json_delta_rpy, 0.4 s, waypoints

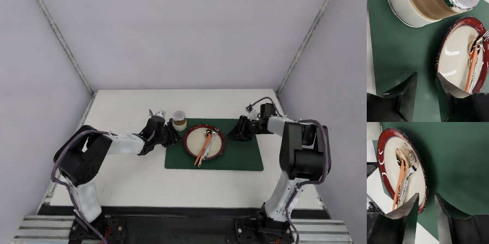R 387 -236 55, 41 64 -65, -1 -71 -71, 27. L 384 19 39, 65 -47 -59, 0 -78 62, 27. Camera -114 -34 796, 62 3 -78, 2 -100 -2

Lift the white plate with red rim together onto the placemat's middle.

{"right": {"position": {"x": -0.1, "y": 0.3, "z": 0.2}, "rotation": {"roll": 0.1, "pitch": 0.0, "yaw": 0.1}, "grip": 0.30}, "left": {"position": {"x": -0.5, "y": -3.2, "z": 16.9}, "rotation": {"roll": -5.5, "pitch": 0.1, "yaw": 0.9}, "grip": 0.30}}
